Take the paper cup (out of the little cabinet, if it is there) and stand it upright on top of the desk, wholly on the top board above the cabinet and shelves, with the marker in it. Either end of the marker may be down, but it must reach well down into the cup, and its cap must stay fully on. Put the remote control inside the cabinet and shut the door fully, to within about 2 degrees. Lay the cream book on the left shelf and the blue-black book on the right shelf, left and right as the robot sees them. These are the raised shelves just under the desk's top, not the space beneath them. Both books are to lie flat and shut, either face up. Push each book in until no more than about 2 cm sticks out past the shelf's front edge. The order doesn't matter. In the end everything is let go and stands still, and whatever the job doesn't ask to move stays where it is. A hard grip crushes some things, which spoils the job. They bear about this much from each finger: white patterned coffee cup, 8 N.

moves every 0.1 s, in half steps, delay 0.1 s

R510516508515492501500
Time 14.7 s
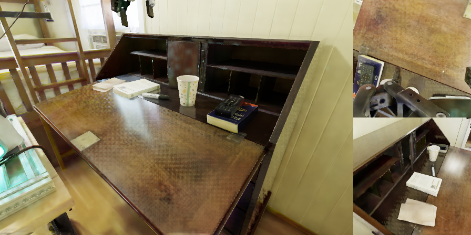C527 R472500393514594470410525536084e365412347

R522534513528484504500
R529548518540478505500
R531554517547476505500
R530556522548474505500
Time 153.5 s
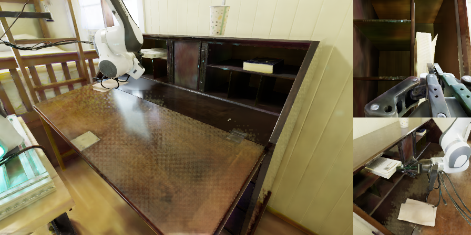C527 R450533504516499599498400499000e400431392

R544522561
R548522560
R548522562
R548522562
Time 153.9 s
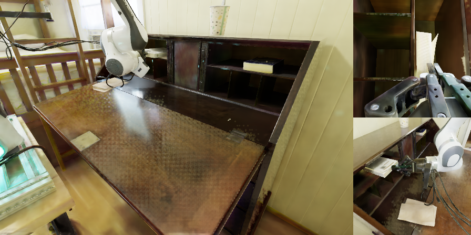C527 R456533510517499599498400500000e402434395

R537520553
R526520539e519530520
R517522529e516524515
R513520521
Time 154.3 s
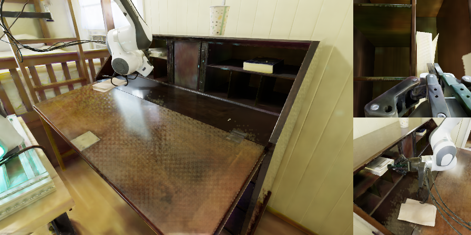C527 R458533514517499599498400500000e404436396

R497520495
R477518473
R461512448499502502540
R447500426500502502540
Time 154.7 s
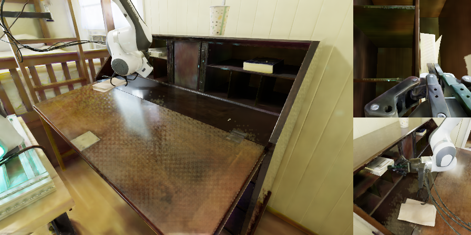C527 R457536513517501599500400501003e404436396

R455486435502502500540
R455470426501502498540
R457460424501502498539
R456458422503502497529
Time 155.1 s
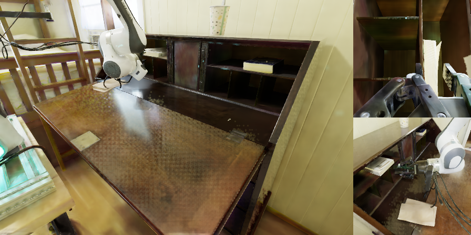C527 R452536506517502599501400502036e402433393

R466464438503502497520
R470468444503500497511
R472470451
R472472453
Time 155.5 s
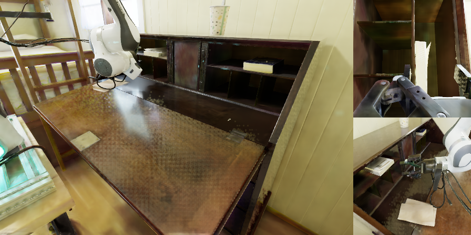C527 R448532497518501598501400501060e398428388

R473474457
R477476462
R479478466
R482478467
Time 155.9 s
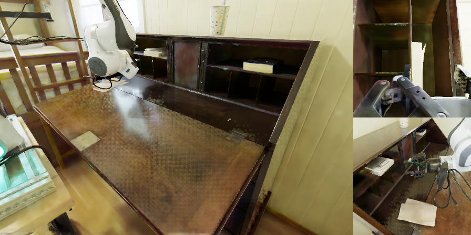C527 R446531494518501598501400501060e396425385

R482480469
R482480469
R485482473
R489482478
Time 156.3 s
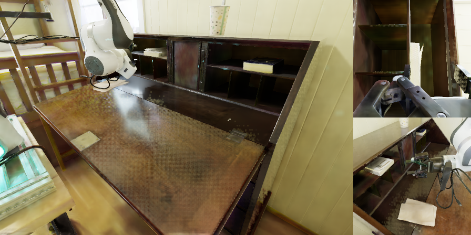C527 R445530491518502598501400501060e395424383

R489484482
R492486485
R493488487
R493488487
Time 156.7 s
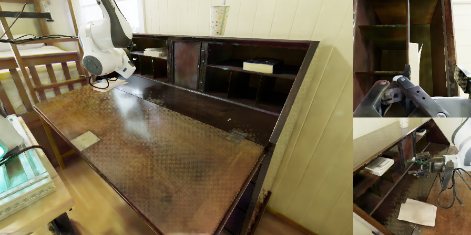C527 R444529490518501598501400501060e394423382

R493490489
R496492493
R497494497
hold
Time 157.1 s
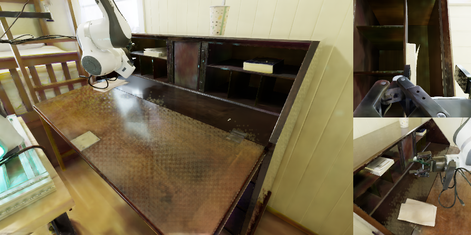C527 R443528489517500598500400500060e394423381

hold
hold
hold
hold
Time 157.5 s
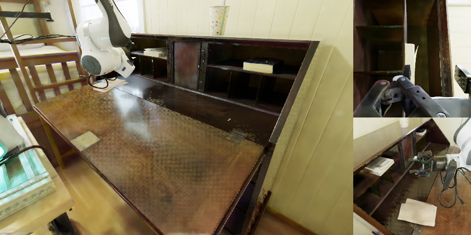C527 R443527488517500598500400500060e393422381

hold
hold
hold
hold
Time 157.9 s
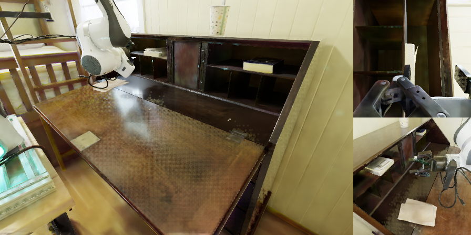C527 R443527488517500598500400500060e393422381

hold
hold
hold
hold
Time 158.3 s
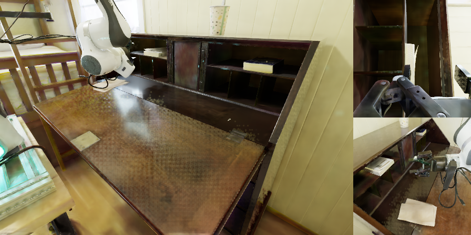C527 R443527488517500598500400500060e393422381

hold
hold
hold
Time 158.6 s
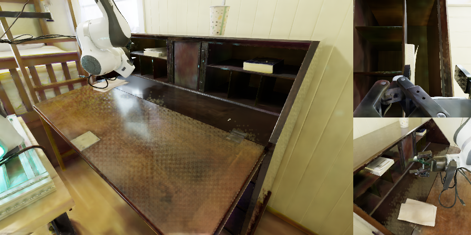C527 R443527488517500599500400500060e393422381

hold
hold
hold
hold
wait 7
done
